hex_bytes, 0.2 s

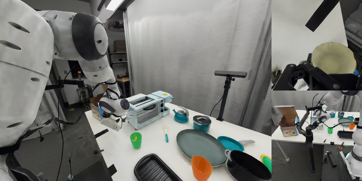R -280 443 676, -57 63 52, -77 -64 -8, 82. Camera 538, -3 29 96, 100 9 0

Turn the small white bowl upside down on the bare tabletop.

80080080080480536C87F
